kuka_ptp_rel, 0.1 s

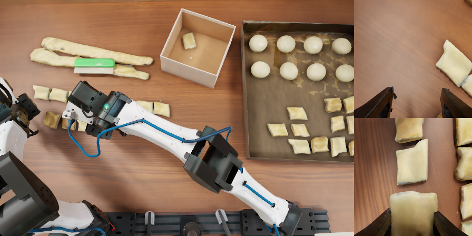R joints 60 143 128 -51 -6 -18, 285 260 71, 11 40 -91, 98 -22 2, 37. L joints 36 96 51 -7 0 0, 336 491 81, 50 36 -78, 58 -81 0, 45. Camera 38 27 919, 29 0 -96, -2 -100 -1

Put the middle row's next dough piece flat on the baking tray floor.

R: PTP_REL {A1 -0.30, A2 -1.71, A3 -2.98, A4 1.36, A5 -0.14, A6 -0.30}
R: GRIP(35.2)
L: GRIP(45.2)
